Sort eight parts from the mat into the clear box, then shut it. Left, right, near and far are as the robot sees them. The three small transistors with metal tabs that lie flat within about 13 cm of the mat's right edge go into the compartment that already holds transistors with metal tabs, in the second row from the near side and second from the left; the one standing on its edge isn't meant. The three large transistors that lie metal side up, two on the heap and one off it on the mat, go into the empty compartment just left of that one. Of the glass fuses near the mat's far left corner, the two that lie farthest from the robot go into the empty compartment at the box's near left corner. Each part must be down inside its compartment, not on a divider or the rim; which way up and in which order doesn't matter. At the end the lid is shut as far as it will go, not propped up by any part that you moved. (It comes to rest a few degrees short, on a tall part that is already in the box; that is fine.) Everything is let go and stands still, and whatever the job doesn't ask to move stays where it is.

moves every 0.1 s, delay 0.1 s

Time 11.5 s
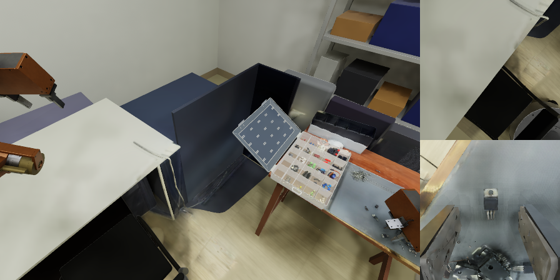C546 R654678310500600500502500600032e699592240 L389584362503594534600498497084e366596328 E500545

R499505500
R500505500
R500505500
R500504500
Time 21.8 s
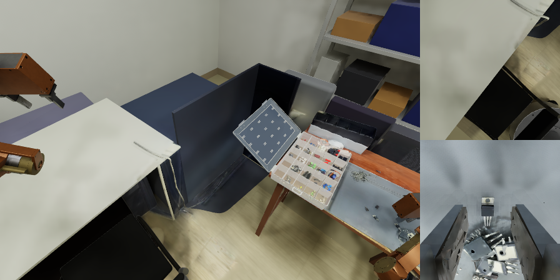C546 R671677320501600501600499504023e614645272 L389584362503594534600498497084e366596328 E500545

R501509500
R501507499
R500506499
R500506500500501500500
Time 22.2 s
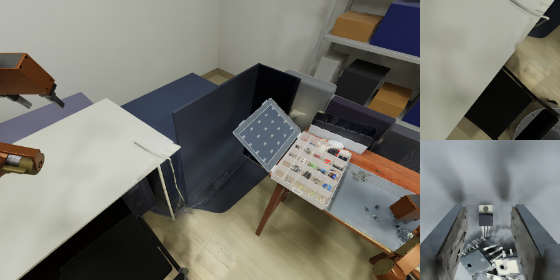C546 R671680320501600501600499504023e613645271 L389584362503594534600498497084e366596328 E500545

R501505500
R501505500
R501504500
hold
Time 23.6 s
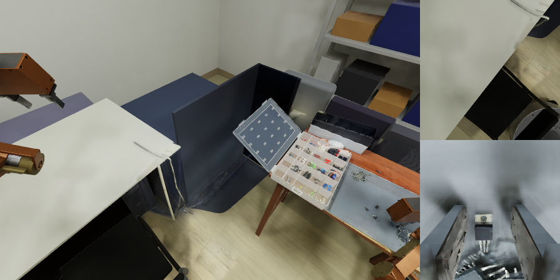C546 R671684320500600501600500502023e612645270 L389584362503594534600498497084e366596328 E500545

R500502500500500500485
R500501499500500500493
R501503495
hold
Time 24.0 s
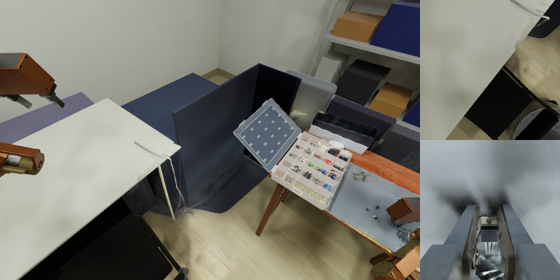C546 R671684320501600502600499503008e612645270 L389584362503594534600498497084e366596328 E500545

hold
R500489499
R500478499
R497474503
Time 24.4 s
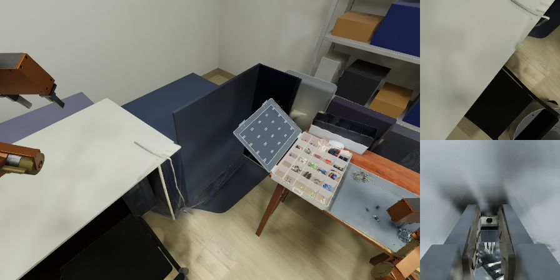C546 R671680319500600500600500502008e612645271 L389584362503594534600498497084e366596328 E500545

R493473506
R490473507
R490472507
R495484504
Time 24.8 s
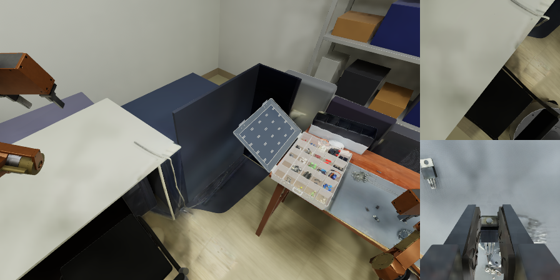C546 R668670321500600500600500502008e614644275 L389584362503594534600498497084e366596328 E500545

R499496501
hold
hold
R493501509500497501500e498499504
R473502534501489502500e491495513
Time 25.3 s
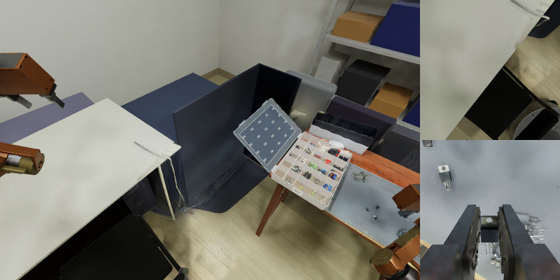C546 R666667322500600501600500503008e614642278 L389584362503594534600498497084e366596328 E500545

R447502562501479504500e482491525
R422500582501472504500e474485534
R405494588502468502500e470481539
R396489582502466500500e468477539
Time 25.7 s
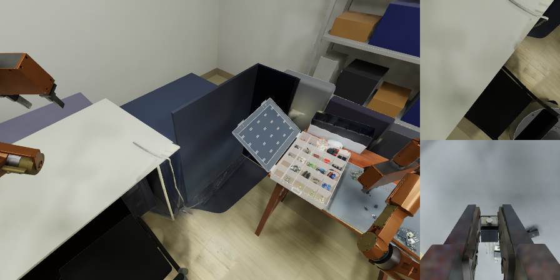C546 R637667354495600501591504540008e605637290 L389584362503594534600498497084e366596328 E500545

R398486570501467498500e470475537
R411485554500472497500e474476533
R433487537500479496500e480480525
R460492521501487497500e487487514
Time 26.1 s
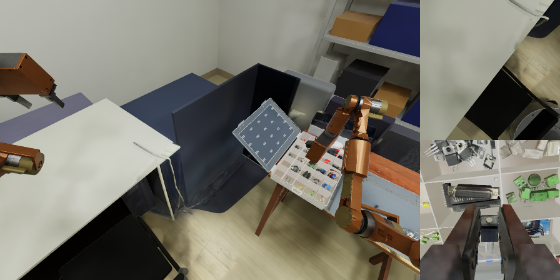C546 R600662378499600500568501574008e595629302 L389584362502594534600498498084e366596328 E500545

R484497508500495499500e495495505
R497500501
hold
hold
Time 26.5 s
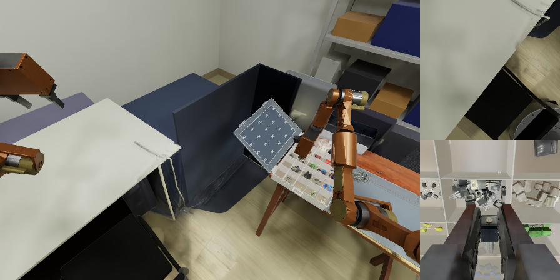C546 R596661380500600501564500576008e593626305 L389584362503594534600498497084e366596328 E500545

hold
R501505499
R502510498
R502520499
R501529499
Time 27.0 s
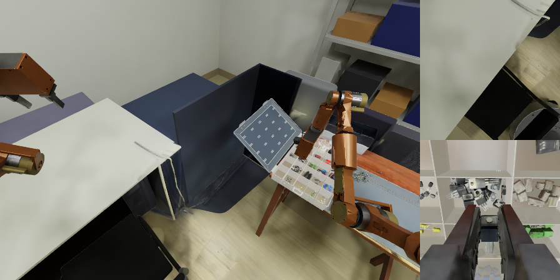C546 R597665380500600501564499576008e594627303 L389584362503594534600498497084e366596328 E500545

R500526499
R500519499
R500513499
R500510499
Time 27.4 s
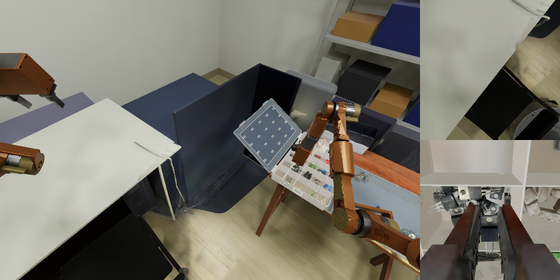C546 R597673380500600501564499576008e594630301 L389584362503594534600498497084e366596328 E500545

R500509500
R500508500
R500504499501500500507
R500502499501500500507
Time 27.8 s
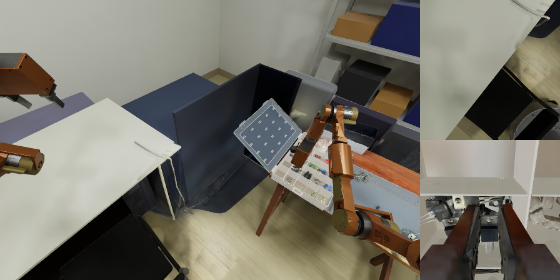C546 R597676380500600501564499577010e594630300 L389584362503594534600498497084e366596328 E500545

hold
hold
hold
hold
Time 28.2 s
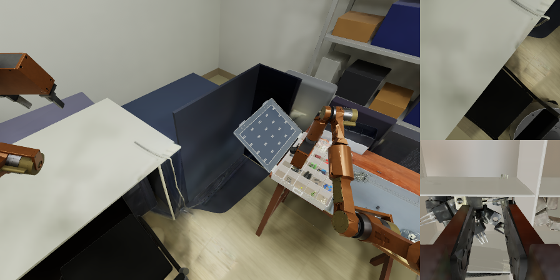C546 R597677380500600501564499577015e594630300 L389584362503594534600498497084e366596328 E500545

R500487500
R500475500
R511466492500500500516e511498506
R522462482500500500516e518501502
R516477488
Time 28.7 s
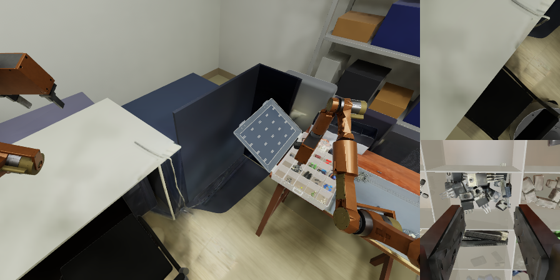C546 R599665377499600501564499577029e595630301 L389584362503594534600498497084e366596328 E500545

R505495497
R500501500
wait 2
R503500499e499501499
R513499497502504501500e497502496
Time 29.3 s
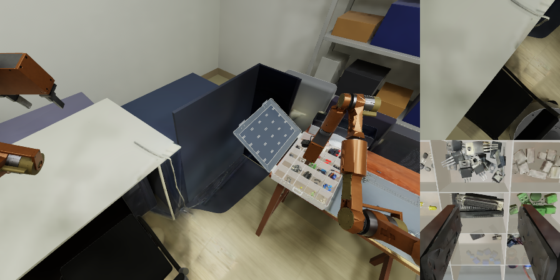C546 R603662375500600501564499577031e598630300 L389584362503594534600498497084e366596328 E500545

R526499494504510503500e495505492
R540502486504514504500e494507488
R553507475503517503500e493509485
R563513463502521502500e493510483
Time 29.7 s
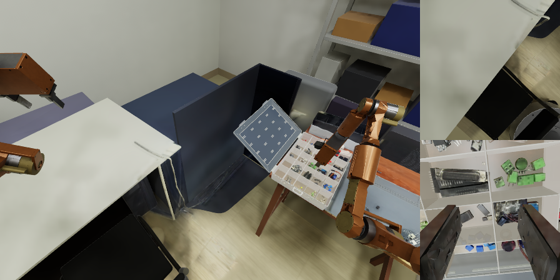C546 R616662371496600507575498566031e596632297 L389584362503594534600498497084e366596328 E500545

R568518449500524501500e493510481
R567522436497524500500e493510481
R560524429495523499500e494509482
R548522430494520499500e495508484
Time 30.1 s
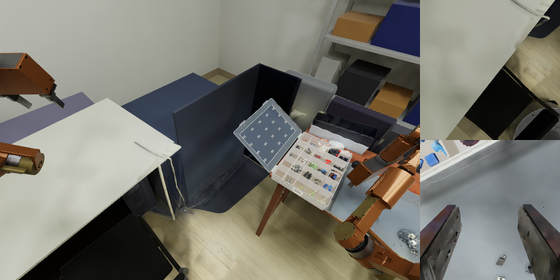C546 R646670344498600506594500533031e593636290 L389584362503594534600498497084e366596328 E500545

R534517440495515499500e496506487
R519510462497509499500e498504492
R507504485498503499500e499502496
R501501497
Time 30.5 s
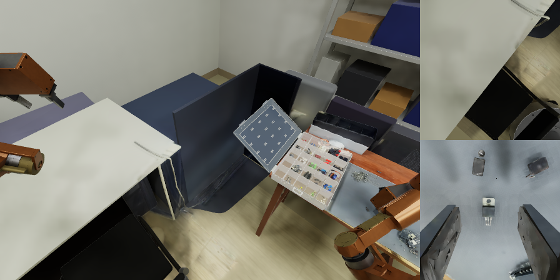C546 R656675327500600501598500519031e592638285 L389584362503594534600498497084e366596328 E500545

hold
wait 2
R501512499
R502524499
R501522499500500501500
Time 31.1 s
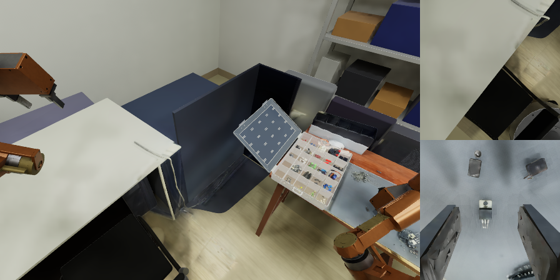C546 R656679328501600501598499519031e591639284 L389584362503594534600498497084e366596328 E500545

R500515498
R500510499e505505491
R500508500e506505491
R500505499
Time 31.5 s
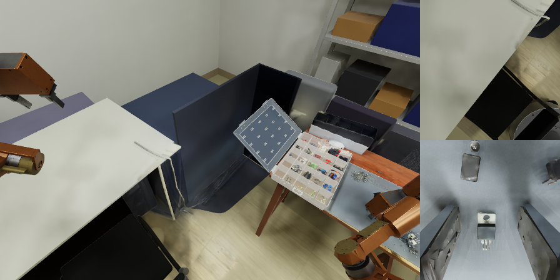C546 R656684327500600501598500519031e591640281 L389584362503594534600498497084e366596328 E500545

R500503500
R501505496500500500477
R501501499500500500477
R499503495499500501492e503503495
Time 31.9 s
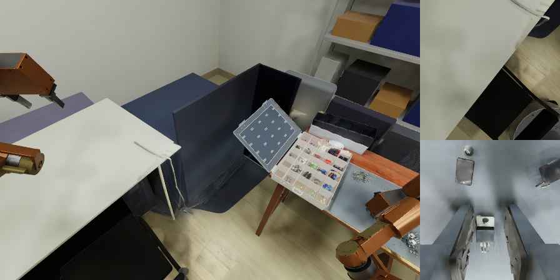C546 R656684328501600501598499519012e592641281 L389584362503594534600498497084e366596328 E500545

R499499498
hold
hold
R499490499
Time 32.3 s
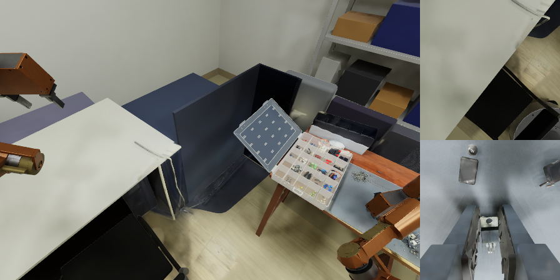C546 R656684327500600501598500519009e593641280 L389584362503594534600498497084e366596328 E500545

R500479499
R496474503
R492473506
R490472507
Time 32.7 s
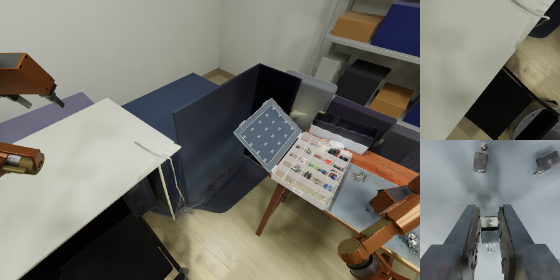C546 R654675327499600500598501519009e594640283 L389584362503594534600498497084e366596328 E500545

R491472508e506497508
R495484505e506500503
R500496501
hold
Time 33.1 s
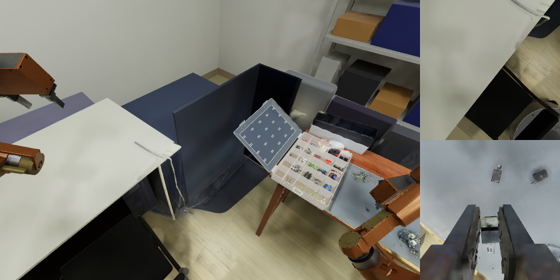C546 R651667330499600501598501519009e595638286 L389584362503594534600498497084e366596328 E500545

hold
R495501508500498500500e498499501
R480501529501491501500e494496507
R460500553502483502500e490491514
R442498571502477502500e487487521
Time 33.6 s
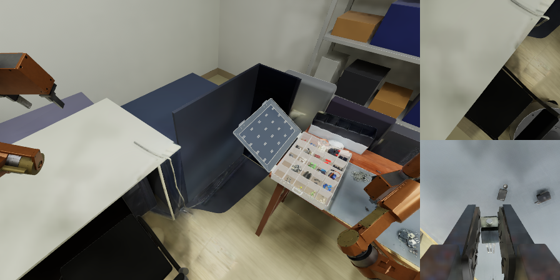C546 R646667337499600501596501527009e594637288 L389584362503594534600498497084e366596328 E500545

R428496576501473501500e486484524
R420495572501472500500e485482525
R421495560500474499500e486482523
R430495546499478497500e488483520
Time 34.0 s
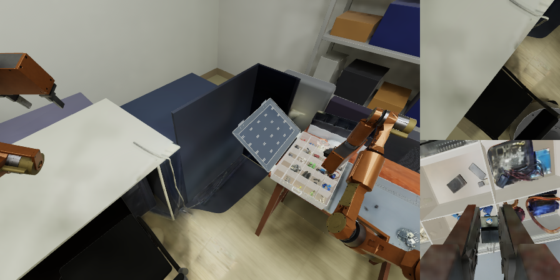C546 R612666371497600501576501565009e588630298 L389584362502594534600498497084e366596328 E500545

R446497532499483497500e491486516
R467499517500490498500e494492509
R488499506500496499500e497497503
R498500501
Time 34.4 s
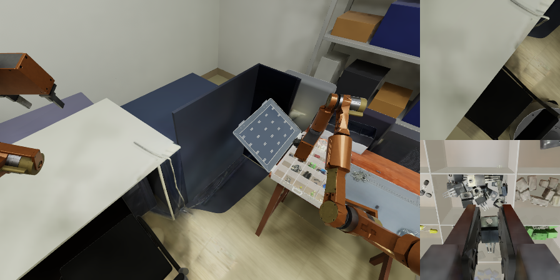C546 R596665380500600501564499577009e585626303 L389584362502594534600498498084e366596328 E500545

hold
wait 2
R500511501
R499522502500499501500
R499522501
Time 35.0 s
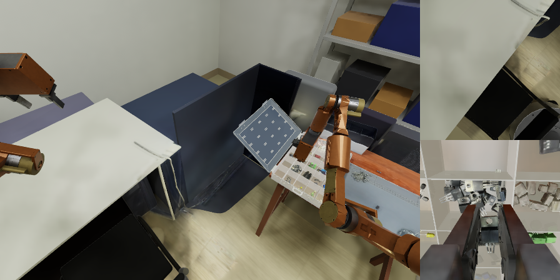C546 R597668380500600501563499577009e585626302 L389584362503594534600498497084e366596328 E500545

R499518499
R500512499e508506496
R500509499e510505497
R501507500
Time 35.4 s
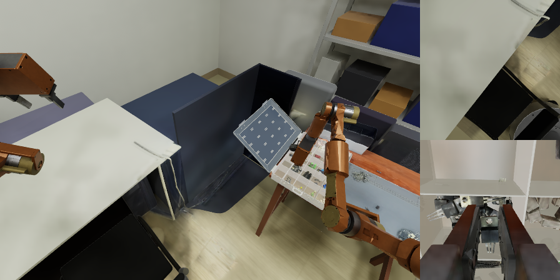C546 R596673380499600501563500578008e587628301 L389584362503594534600498497084e366596328 E500545

R501508500
R501507500500500500507
R501506500500500499507
R502506500
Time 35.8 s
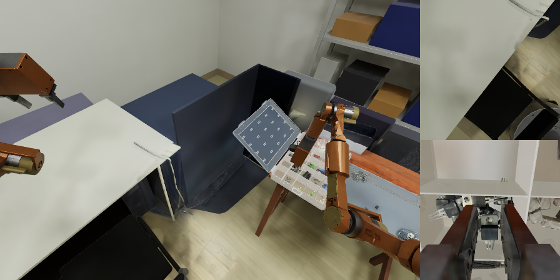C546 R595673380499600501562500578014e587628301 L389584362503594534600498497084e366596328 E500545

R502507501
R502507501
R502507501
R501496502
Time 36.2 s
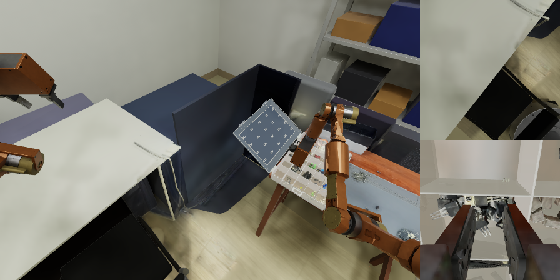C546 R596673380499600501563499578014e587628301 L389584362503594534600498497084e366596328 E500545

R500484502
R512471493500500500512
R523463484500500501512e518502504
R517478490e515502502
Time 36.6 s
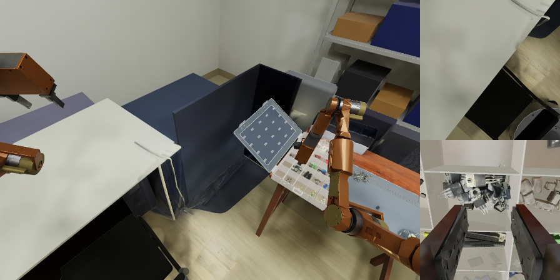C546 R601663377499600501563500578027e589628302 L389584362503594534600498497084e366596328 E500545

R506495497
hold
hold
hold
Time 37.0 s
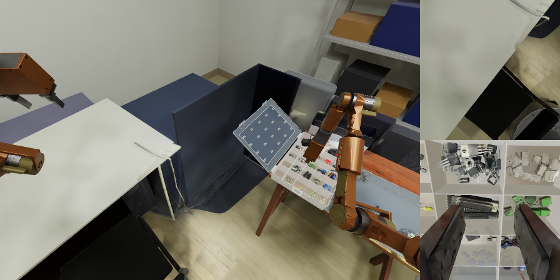C546 R603661377499600502563499577027e593628302 L389584362503594534600498497084e366596328 E500545

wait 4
R506502500499502500500e501500501
R524505497499508500500e507501501
R548507493498516499500e515502501
R570510487497524499500e523502502
R587512479497530499500e530501502
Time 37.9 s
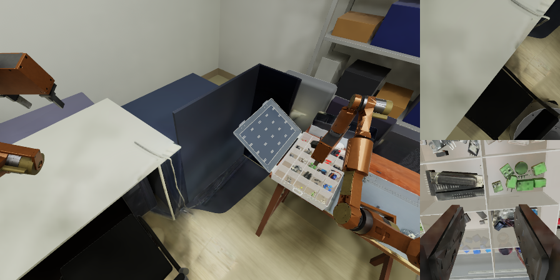C546 R620664373499600498578502562027e598628302 L389584362502594534600498497084e366596328 E500545

R599513467496534499500e535501500
R606514454494537499500e539500500
R607513442494539499500e542499499
R602512432494540499500e544498497
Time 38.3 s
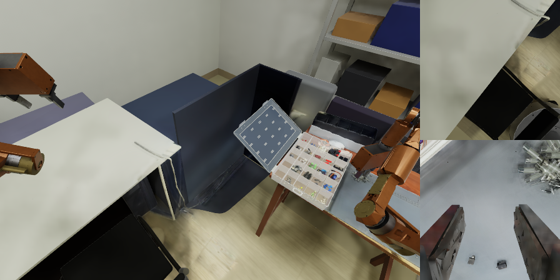C546 R663669355498600492599503513027e613628302 L389584362503594534600498497084e366596328 E500545

R592511425493539500500e544497495
R580509422493537500500e542496494
R566507423494534500500e538496493
R551505429495530500500e533496492
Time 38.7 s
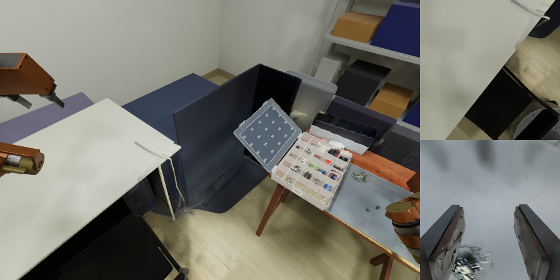C546 R696673323491598485591502460027e630626300 L389584362503594534600498497084e366596328 E500545

R538504440495525501500e528496493
R525503455496518501500e521496494
R514501473498510500500e512498496
R505501490499504500500e504500498
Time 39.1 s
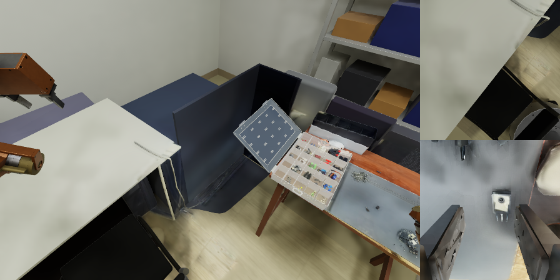C546 R709674303486598483577500436027e639625298 L389584363503594534600498497084e366596328 E500545

R501501498
hold
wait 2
R500506498500497500500
R500511498500495500500
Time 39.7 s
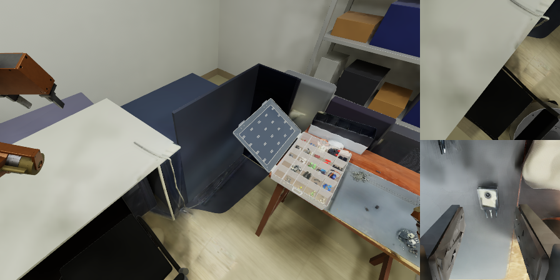C546 R709675303486598483577500436027e639625297 L389584362503594534600498497084e366596328 E500545

R500511498500495500500
R500509499500495500500
R500507499500496500500
R500506499
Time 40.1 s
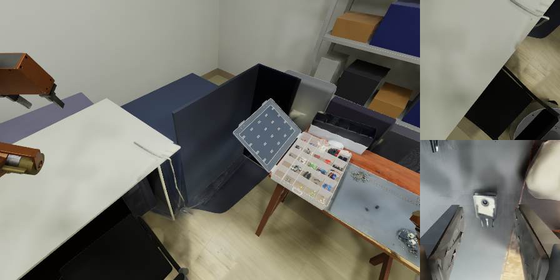C546 R709678302487598483581500442027e639627295 L389584362503594534600498497084e366596328 E500545

R500506499500498500500
R500506499500497500500
R500506499500497500500
R500505499
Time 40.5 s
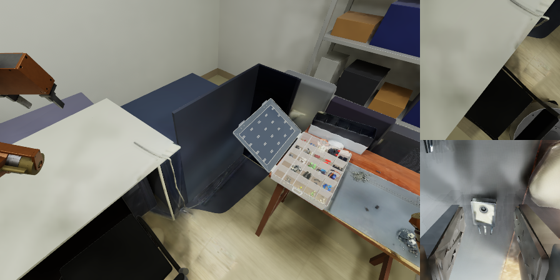C546 R709681302488598482583500445027e638628294 L389584362503594534600498497084e366596328 E500545

R499502499
hold
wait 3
R500504499503499497500
R500508499507498495500
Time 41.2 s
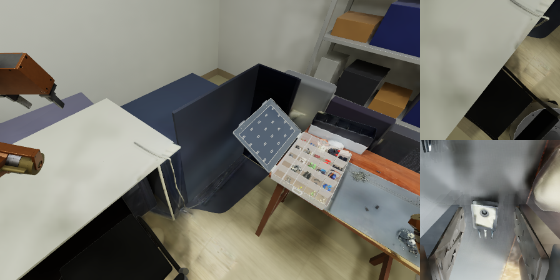C546 R708682302490598484584500446027e637629293 L389584362503594534600498497084e366596328 E500545

R498509498505499497500
R498507498
R500505499
R501504499
